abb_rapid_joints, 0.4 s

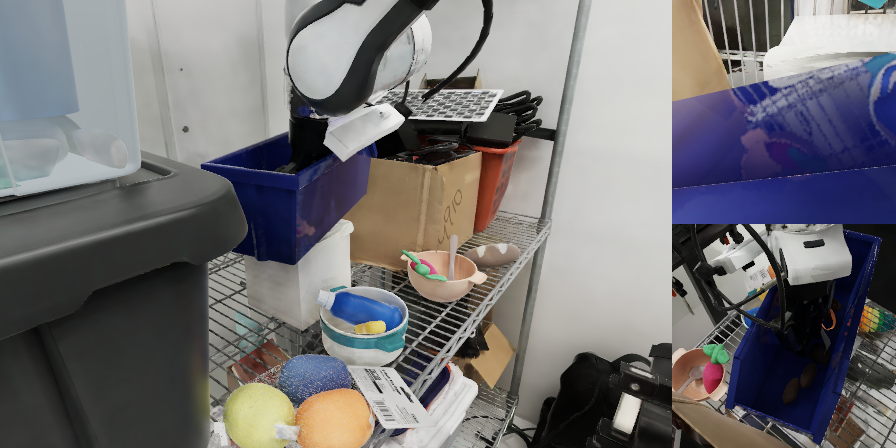R joints -6 52 3 -76 -18 144 1, 812 -78 173, 28 -16 -95, -9 98 -19, 47. Camera 350 344 380, 65 -67 -36, -73 -69 -1
MoveAbsJ [-6.4,51.5,3.0,-75.6,-18.1,143.7,1.2], vmax, fine, tool0;
g_MoveTo 47.2;

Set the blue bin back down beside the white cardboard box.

MoveAbsJ [-5.6,51.4,2.1,-75.1,-18.9,143.3,2.2], vmax, fine, tool0;
g_MoveTo 47.7;
